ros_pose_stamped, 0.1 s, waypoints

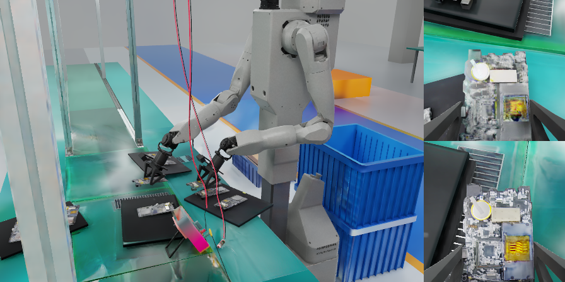R 720 23 92, 56 7 -82, 13 -99 0, 71. L 491 139 87, 66 8 -75, 13 -99 1, 71. Base. Camera 1069 1677 895, -35 -87 -34, -93 38 0
right_pose: {position: {x: 0.7203, y: 0.0232, z: 0.0915}, orientation: {x: -0.953, y: -0.060, z: -0.296, w: 0.017}}
right_gripper: {position: 0.0715}
left_pose: {position: {x: 0.4907, y: 0.1387, z: 0.0868}, orientation: {x: -0.933, y: -0.063, z: -0.354, w: 0.021}}
left_gripper: {position: 0.0714}
base: {forward: 0.0000, left: 0.0000, turn_left: 0.000}

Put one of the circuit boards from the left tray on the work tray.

right_pose: {position: {x: 0.7204, y: 0.0230, z: 0.0915}, orientation: {x: -0.954, y: -0.058, z: -0.295, w: 0.021}}
right_gripper: {position: 0.0644}
left_pose: {position: {x: 0.4905, y: 0.1386, z: 0.0866}, orientation: {x: -0.933, y: -0.063, z: -0.354, w: 0.021}}
left_gripper: {position: 0.0637}
base: {forward: 0.0033, left: -0.0144, turn_left: 0.000}
